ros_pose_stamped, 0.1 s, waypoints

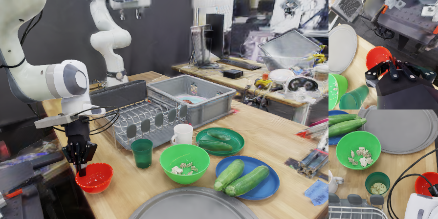R 307 55 52, -24 -46 -85, -55 79 -27, 6. Camera 238 -529 493, 51 75 -42, 81 -58 -5
pose: {position: {x: 0.3070, y: 0.0555, z: 0.0525}, orientation: {x: 0.255, y: -0.929, z: 0.197, w: 0.184}}
gripper: {position: 0.0062}

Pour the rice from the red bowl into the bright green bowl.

pose: {position: {x: 0.3099, y: 0.0592, z: 0.0488}, orientation: {x: 0.245, y: -0.933, z: 0.201, w: 0.173}}
gripper: {position: 0.0001}
